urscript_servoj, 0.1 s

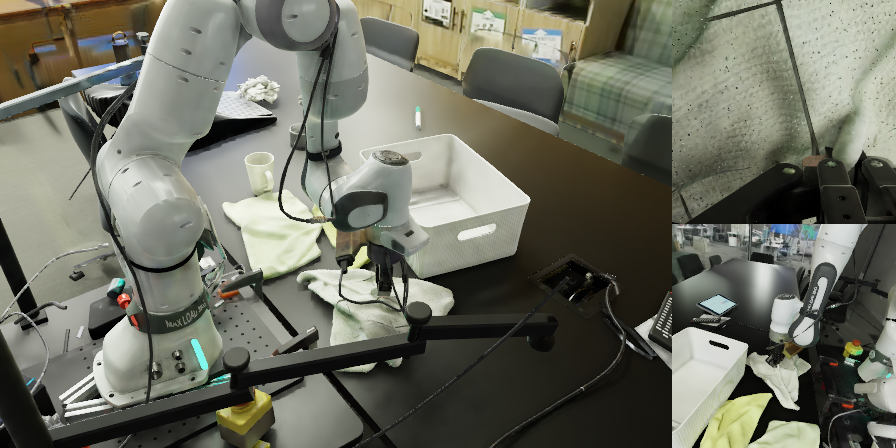R joints 0 27 -2 -146 6 174 26, 428 -29 43, -1 0 -100, 57 82 0, 8. Camera -144 -734 879, 44 69 -58, 84 -54 0
servoj([-0.0074, 0.4714, -0.0397, -2.5540, 0.1029, 3.0369, 0.4567])
rq_move(233)

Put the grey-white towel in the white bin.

servoj([0.0179, 0.1634, -0.1084, -2.6848, 0.0424, 2.8617, 0.4281])
rq_move(255)
